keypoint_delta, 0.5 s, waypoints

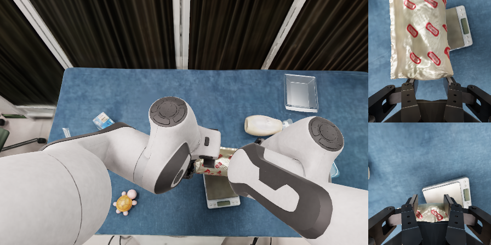R 187 747 166, -19 98 3, -16 0 -99, 42. L 24 745 183, 16 99 -4, -15 -2 -99, 42. Camera 856, 0 92 38, 100 0 0

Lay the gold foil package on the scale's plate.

R505531453499500495502500504 L513538456507499503507497503
